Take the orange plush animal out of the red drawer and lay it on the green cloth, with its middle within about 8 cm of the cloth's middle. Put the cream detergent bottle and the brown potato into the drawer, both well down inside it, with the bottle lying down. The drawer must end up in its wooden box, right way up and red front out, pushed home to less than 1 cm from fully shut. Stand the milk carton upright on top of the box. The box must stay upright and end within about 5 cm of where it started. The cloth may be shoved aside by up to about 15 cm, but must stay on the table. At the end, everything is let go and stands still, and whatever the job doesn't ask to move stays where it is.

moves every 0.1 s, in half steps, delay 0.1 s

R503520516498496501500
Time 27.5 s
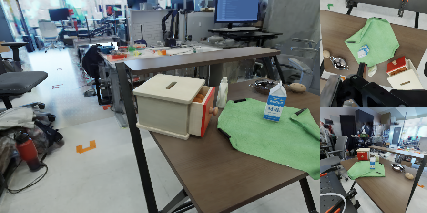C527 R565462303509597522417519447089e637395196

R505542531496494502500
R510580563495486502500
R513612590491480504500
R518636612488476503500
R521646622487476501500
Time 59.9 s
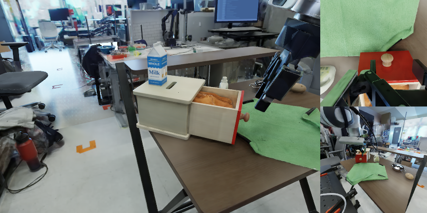C527 R551548341474596511458499409060e618404278

R497498503
hold
hold
hold
hold
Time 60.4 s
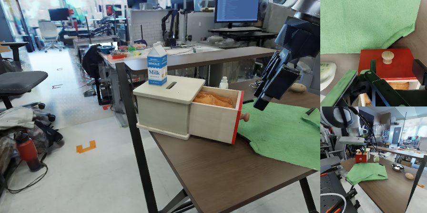C527 R550548342473595513458500409060e618404278

hold
R503502503
R500516504
R494532507499498498500
R489548509
R481562511
R476566515
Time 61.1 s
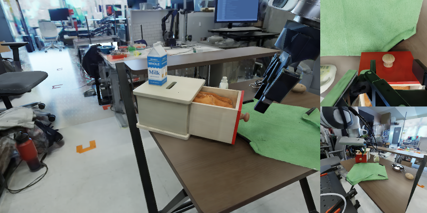C527 R551549342474596513459501409060e616404278

R475566518
R476560519497500503482
R478554519499500503482
R481542517499500503485
R485532515499498503495
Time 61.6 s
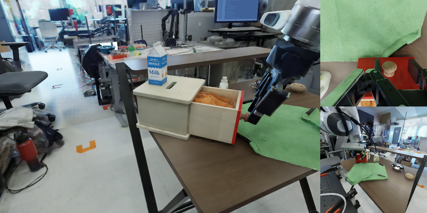C527 R549558342474596512459501409045e613410283

R486524513
R488520512
R490518511
R491518510
R493518510
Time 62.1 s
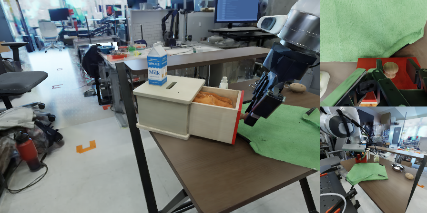C527 R548559343474596512460501408043e612411285

R494514507
R498508505
hold
R497496499
R498494496
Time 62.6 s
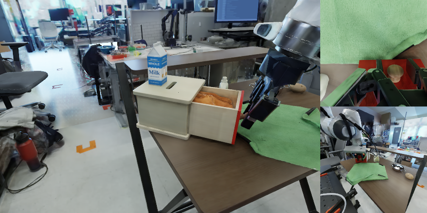C527 R547562344473596512460500408043e612414287

R498494496
R498494496
R498494496
R500494496
R500496496
R503496497
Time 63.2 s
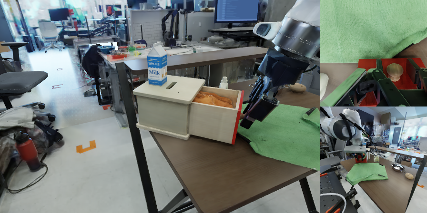C527 R547562344473595512460500408043e612414287

R503496497
R504496498
R504496498
R503496497
R503498497
R503498497
R503500497
hold
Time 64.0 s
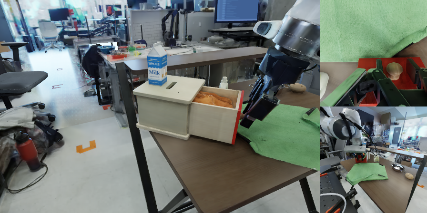C527 R547561344473595512460500408043e612414287

hold
hold
hold
hold
R500500500500502500460
R500500500500502500460
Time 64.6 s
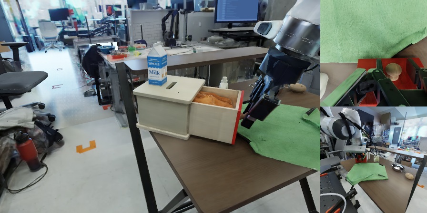C527 R547561344473596512460500408041e612413287

R500500500500500500460
R500500500500500500471
R500500500500500500477
R500500500500500500477
R500500500500500500477
hold
R501500497
R500500496501502502490
R495502498502502504490
R487502501
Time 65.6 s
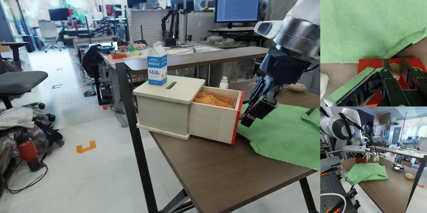C527 R547561344473596512459500409024e612413287

R481504506502500505490
R474506509502500505490
R477506508503500507490
R483510505503500507490
R490512502503500507490
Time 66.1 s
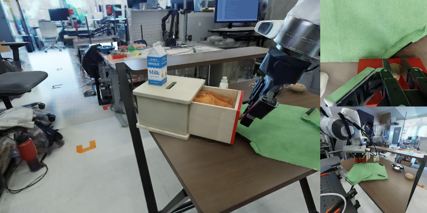C527 R546561344472595513459500409024e612413287

R497512499503500507490
R499512498502500505490
R503512497
R504510498502498505490
R503508501502498505490
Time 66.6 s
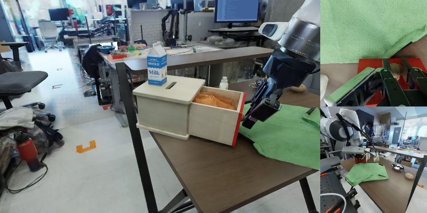C527 R548562343471595514458500409024e613414287

R501508502502498505490
R495506504502496505490
R493506505502496504490
R492506506502496504490
R490506507502496504490
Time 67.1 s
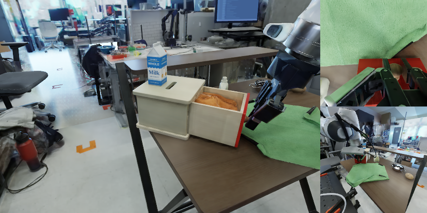C527 R549562342470595514457500410024e614414288

R490506507502496504490
R492506506
R494506507
R493504505
R495502504
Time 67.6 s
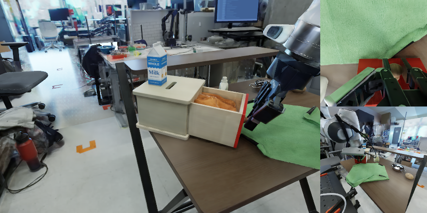C527 R548563342469594514459500409024e615415289

R497500503
hold
hold
hold
hold
R502500499500500500540
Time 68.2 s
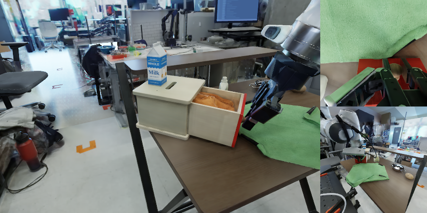C527 R547563343468594514459500409024e615415289

R502500499500500500540
R502500499500500500540
R501500497500500500533
R501500497500500500524
R501500497500500500515
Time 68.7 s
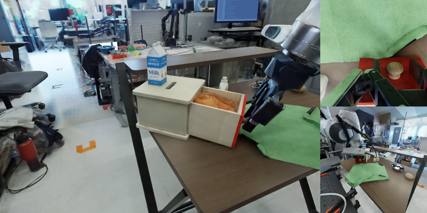C527 R548563343468594514459500409056e615415289

R501500497500500500506
hold
hold
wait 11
R515478494
R527454488
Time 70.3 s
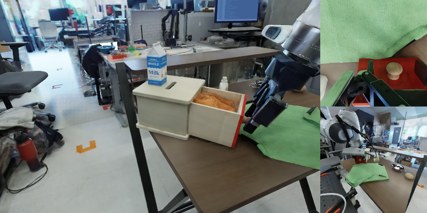C527 R548563343468594514459500409066e616415289

R542426482
R556402478
R535392485496498486500
R514392492491498475500
R463390514487498464500
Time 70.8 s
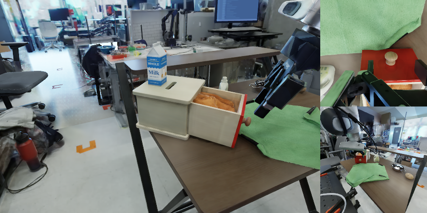C527 R552551342467593514459499409066e623408283

R416384532483500457500
R387404547483502455500
R381430558483504457500
R411480552487504464500
R442524547485506471500
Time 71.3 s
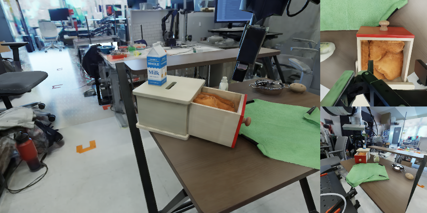C527 R536532346489599506461501408066e613402274

R472544536488506481500
R486544528491506489500
R494528520494504492500
R495512513497504493500
R494500507497504493500
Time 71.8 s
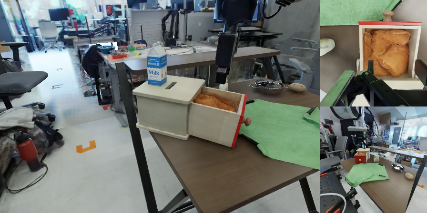C527 R532537350497600501461500408066e607409280

R493496505499504494500
R493496503
R496500502
R501504502
R503506503
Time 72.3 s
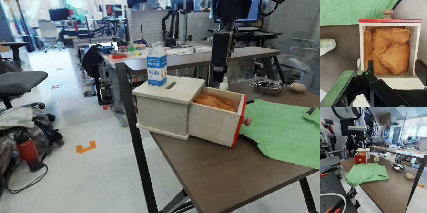C527 R530536351500600501459501409066e605410281

R503504503
hold
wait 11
R500512496
R500526496500502500500
R499542494
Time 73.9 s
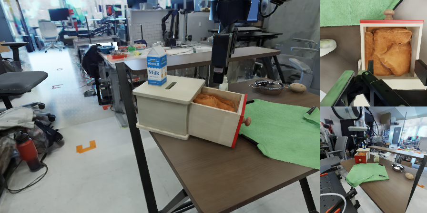C527 R531537351500600500459501409066e605410281

R499554494498504501500
R498564495
R497568499
R497570503
R497568503
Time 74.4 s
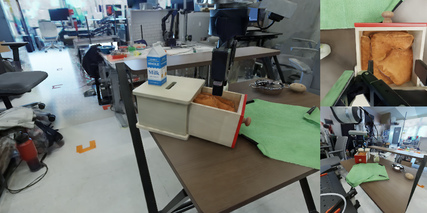C527 R531545350501600499459499409066e604413284

R496564506
R496560506
R495554509
R494548511
R494536511
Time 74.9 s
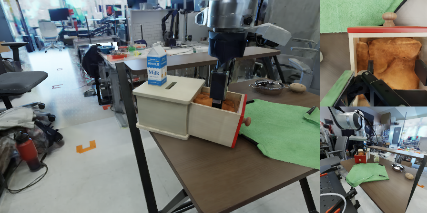C527 R531555349500600499459499409066e602418288

R494524511
R495516509
R495512509
R496512511
R497510508
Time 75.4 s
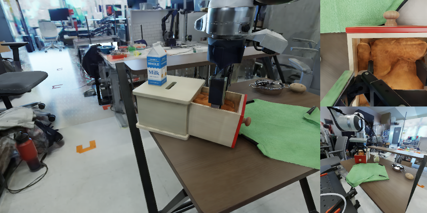C527 R531557349500600499458499409066e601420289

R498508505503502501460
R499506503502502499460
R500502500500500500460
R500500500500500500460
R502500499500500500460
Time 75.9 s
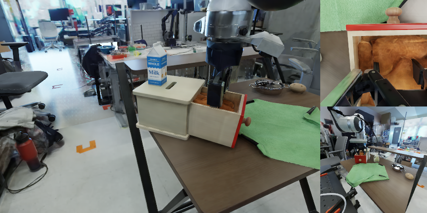C527 R531558350500600500457500409052e600420289

R502500499500500500460
R502500499500500500460
hold
R504496498
R505490496
R508486494
R510480493
R510480493
R510480493
R509482492
R509482492
R509484492
R509486490
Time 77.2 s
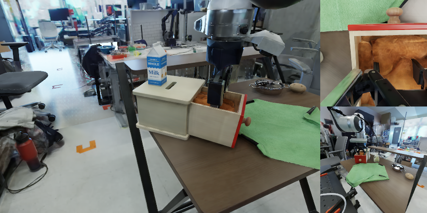C527 R531557351500600501457501410051e601420288

R505490491
R500494491
R497498493
R498502495
R497504499
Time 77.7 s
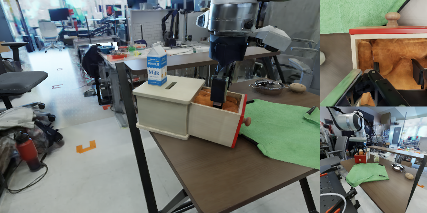C527 R532555349500600501458501409051e601418287

hold
hold
hold
hold
hold
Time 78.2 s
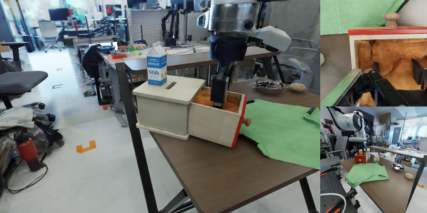C527 R532556349500600500457500410051e602418287

hold
hold
hold
hold
hold
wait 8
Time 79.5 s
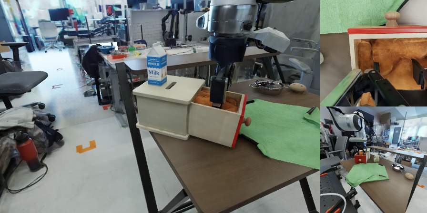C527 R532556350500600500457500409051e602418288

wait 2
R505488496
R507476495
R509466496
R513456494
R515460495
R515468494
R516478491
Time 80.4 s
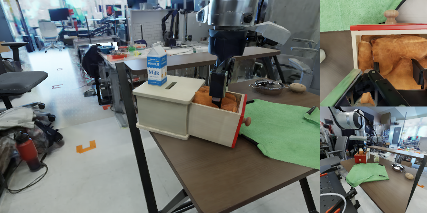C527 R531553350499600500457499410051e602417287

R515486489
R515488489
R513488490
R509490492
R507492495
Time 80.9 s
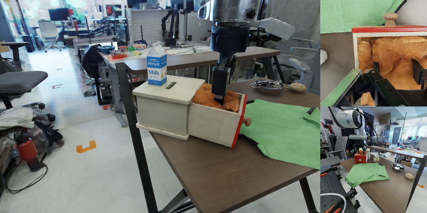C527 R532551349500600500458500409051e603416286

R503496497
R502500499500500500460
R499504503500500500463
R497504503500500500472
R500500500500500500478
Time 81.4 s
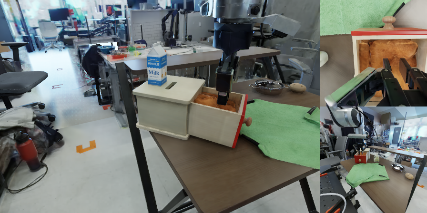C527 R533550348500600500458500409017e603414285

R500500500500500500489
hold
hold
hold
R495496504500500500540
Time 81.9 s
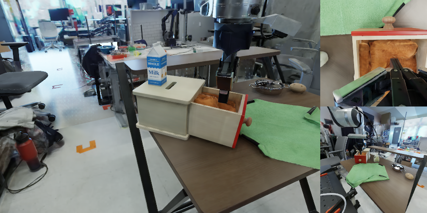C527 R533550348500600500458500409000e603414285

R492492508500500500540
R486490513500500500540
R481488517500502500540
R482492514500500500540
R485496511498500501536
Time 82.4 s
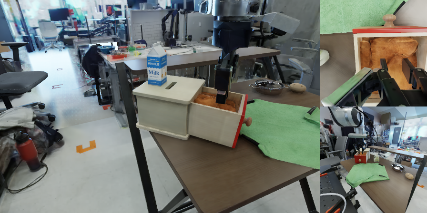C527 R533549349500600500457500410035e603414284

R488500507498500501527
R490502507497500499517
R490502507499500498508
R490502507
R490504507
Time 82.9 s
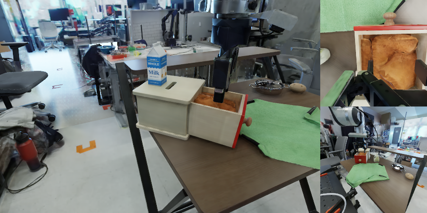C527 R532548350500600500457500410066e603414284

R491506504
R493508503
R495508502
R499506503
R501504502
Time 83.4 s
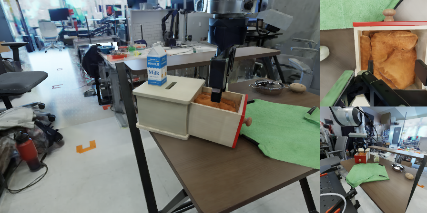C527 R531548350500600500457500410066e603415285

hold
hold
R503498503
R503498503
R503498501
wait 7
R502514499
R502530499
R502542499
R497552499
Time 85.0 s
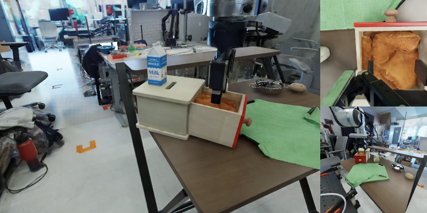C527 R532550350501600500457500410066e602416286

R494554501
R491550504
R487538506
R486524508502500505500
R484514509502500505500
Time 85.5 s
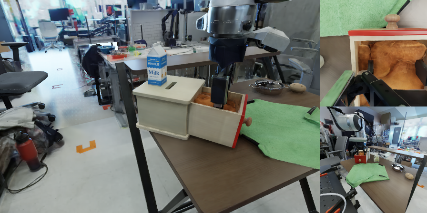C527 R533557349503600499458500409066e601419288

R487508510502502505500
R486508508
R488508507
R490510507502500504460
R493508505501500502460
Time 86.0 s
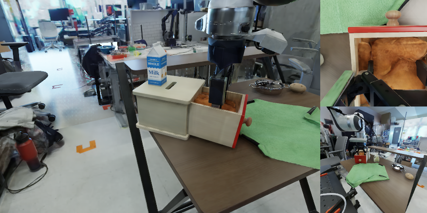C527 R532557350501600500457500410065e600419288

R497506503501500502460
R498504501499500503460
R500504500498500501460
R500502500498500501460
R500502500500500500460
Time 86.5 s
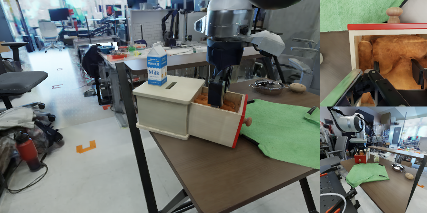C527 R531558350500600500457500410051e600420288

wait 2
R503496497
R507490495
R508486494
R511480491
R511480491
R511480491
R511480491
R510482489
R510482489
R508484488
R504488489
R501492493
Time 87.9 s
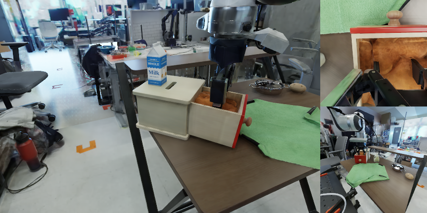C527 R532556350500600500457501410051e601419288

R500498496
hold
hold
hold
hold
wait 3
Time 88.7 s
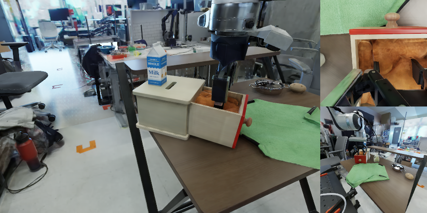C527 R533555349501600501457501410051e602418287

hold
hold
hold
hold
hold
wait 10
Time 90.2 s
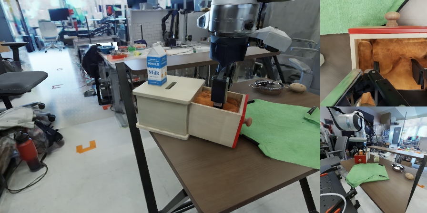C527 R532556349500600500457500410051e602418287

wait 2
R504488498
R504476498
R505466498
R508458494
R509460492
R511466491
R510476489
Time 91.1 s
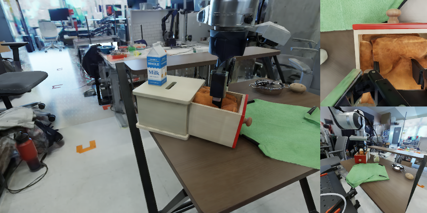C527 R532553351500600501457500410051e602417287

R511482486
R511484486
R511484484
R510484487
R509488490
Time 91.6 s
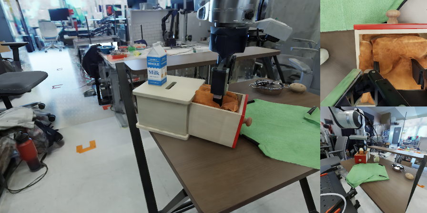C527 R532552350500600500457500410051e602416286

R508492492
R505498496
R503502497
hold
hold
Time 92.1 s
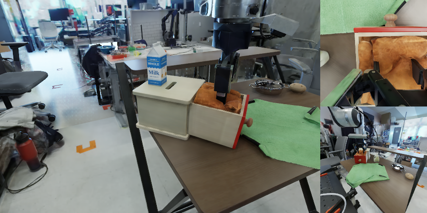C527 R533550349501600500457500410051e603414285

R497502503
R497502503
R497502503
R497502503
R497502503
R497502503
R497502503
R497502503
R497502503
R497502503
R497502503
R497502503
R499488503
R499476503
R500464500
R503452497
R508444492
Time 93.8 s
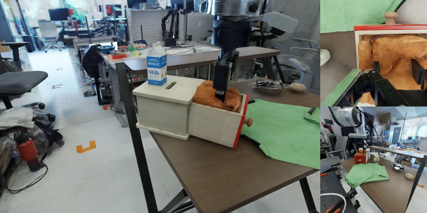C527 R533548350499600500456500410051e603414284

R511440491
R513440490
R512440488
R513438485
R515436485
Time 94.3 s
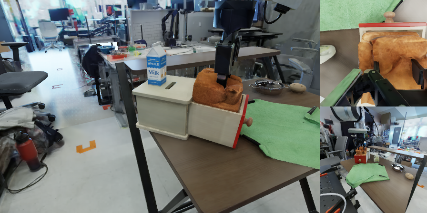C527 R533540350500600500456500410051e605410281

R530434483499494498490
R544434481499492498490
R576452480499480498490
R601470482500468496490
R639488483500454496490
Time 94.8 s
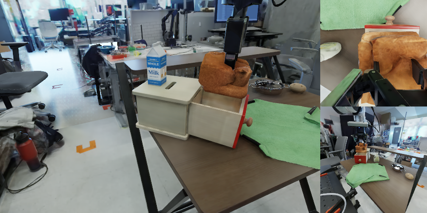C527 R537530351498600500461499408051e609405276

R661498484501446497490
R673506486502440499490
R676510489503436501490
R666524486504434500490
R655534485504432500490
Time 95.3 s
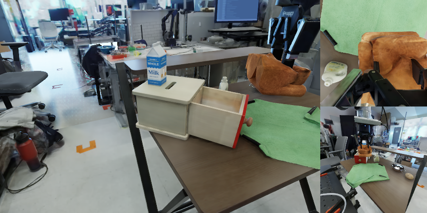C527 R567532352500600498495498400051e619399271

R622556484504436500490
R591574484504442500490
R554590489504456500490
R527602492504470500490
R508602499504480500490
